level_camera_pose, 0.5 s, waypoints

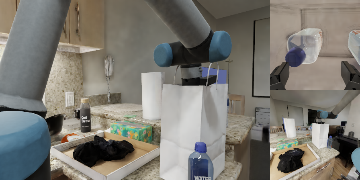R 229 150 669, 11 99 11, -70 15 -70, 70. Camera 361, 0 7 100, 100 1 0
R557538417511599511430515430070

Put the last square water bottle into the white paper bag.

R551495409512599511428516433070
